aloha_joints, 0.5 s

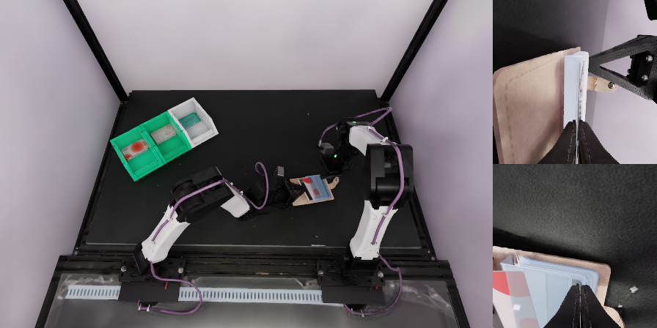R joints 0 113 76 -58 -18 -20, 332 -259 29, -9 30 -95, 29 -90 -32, 0. L joints -57 132 60 55 9 -86, 274 -179 34, 37 -88 -29, 10 -28 96, 1. Camera -171 -12 956, 51 3 -86, 2 -100 -2
[-1.000, 2.304, 1.040, 0.957, 0.159, -1.503, 0.01, -0.009, 1.980, 1.319, -1.010, -0.313, -0.342, 0.00]

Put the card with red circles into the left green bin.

[-1.080, 2.290, 0.982, 1.046, -0.077, -1.581, 0.00, 0.052, 1.914, 1.311, -1.072, -0.215, -0.393, 0.00]
